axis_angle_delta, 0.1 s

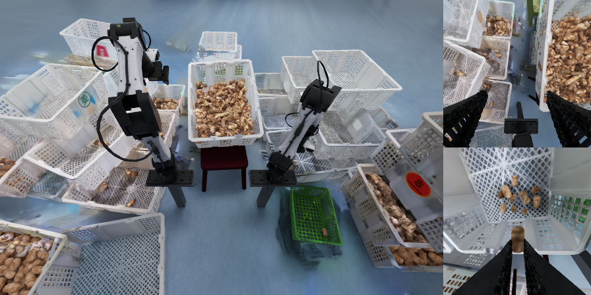R 231 -404 209, 13 3 -99, -99 5 -12, 19. L 276 275 619, 47 -2 -88, 1 -100 2, 94. Camera -404 7 1039, 62 -1 -78, 0 -100 1

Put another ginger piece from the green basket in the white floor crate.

right position: 1.6 1.3 -1.7; rotation: 0.68 0.67 0.30 6.0; gripper: 1.4
left position: 0.0 0.0 0.0
